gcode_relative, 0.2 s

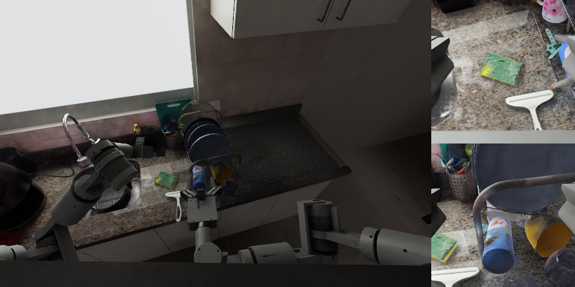R 481 55 321, 94 11 -32, 12 -99 0, 74. L 588 267 358, 62 1 -79, 1 -100 0, 74. Base. Camera 106 -1 965, 66 0 -75, 1 -100 1

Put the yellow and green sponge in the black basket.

T1 G91 G1 X-1.0 Y0.3 Z-15.9 A-0.1 B0.0 C0.1 S74.2
T2 G91 G1 X0.7 Y1.3 Z-15.9 A0.2 B0.1 C0.2 S74.2
